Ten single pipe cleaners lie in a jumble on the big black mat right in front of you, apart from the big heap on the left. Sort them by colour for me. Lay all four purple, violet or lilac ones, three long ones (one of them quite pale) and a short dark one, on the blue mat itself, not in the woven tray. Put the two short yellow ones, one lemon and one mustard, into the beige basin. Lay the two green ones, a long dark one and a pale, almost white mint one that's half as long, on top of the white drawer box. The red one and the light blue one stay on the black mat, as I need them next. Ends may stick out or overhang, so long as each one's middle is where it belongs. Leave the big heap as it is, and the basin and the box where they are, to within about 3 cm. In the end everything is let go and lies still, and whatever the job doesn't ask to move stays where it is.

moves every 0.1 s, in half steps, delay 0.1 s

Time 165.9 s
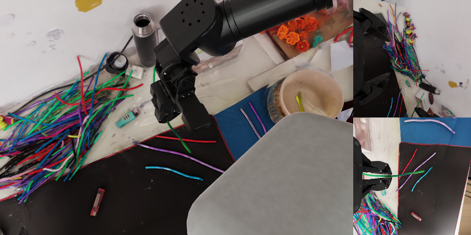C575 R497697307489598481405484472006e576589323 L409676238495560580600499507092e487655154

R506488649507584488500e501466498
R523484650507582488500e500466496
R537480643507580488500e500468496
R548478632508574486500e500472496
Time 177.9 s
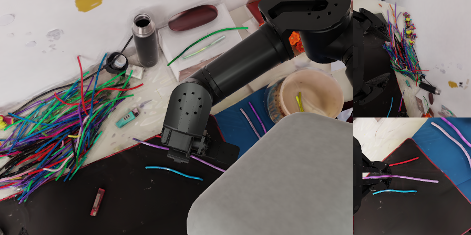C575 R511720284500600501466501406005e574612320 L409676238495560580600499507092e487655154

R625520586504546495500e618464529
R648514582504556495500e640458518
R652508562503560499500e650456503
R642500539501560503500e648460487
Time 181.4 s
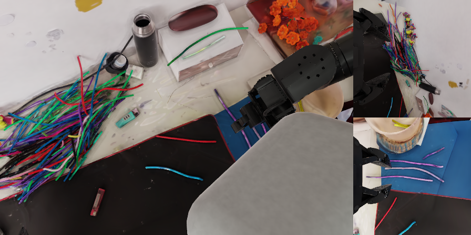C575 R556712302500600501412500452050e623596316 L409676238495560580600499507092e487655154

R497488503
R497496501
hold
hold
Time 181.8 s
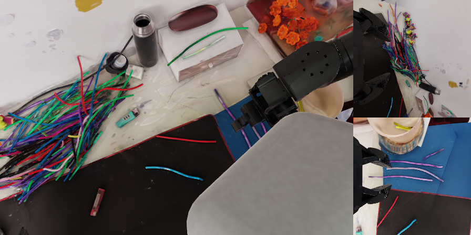C575 R556711302499600501412500452050e624595316 L409676238495560580600499507092e487655154

hold
hold
hold
hold
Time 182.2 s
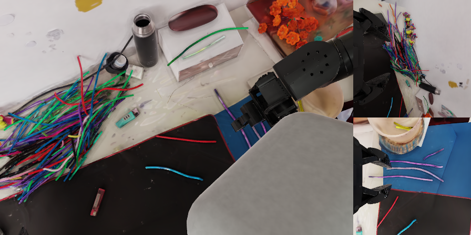C575 R556710302499600501412500452050e624595316 L409676238495560580600499507092e487655154

hold
hold
hold
hold
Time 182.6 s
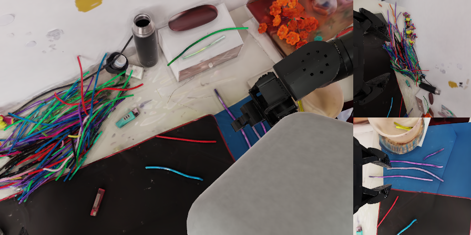C575 R556710302499600501412500452050e624595316 L409676238495560580600499507092e487655154

hold
hold
hold
hold
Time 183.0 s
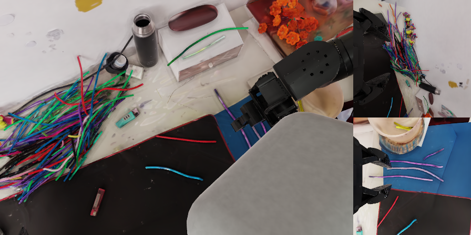C575 R556710302499600501412500452050e624595316 L409676238495560580600499507092e487655154

done
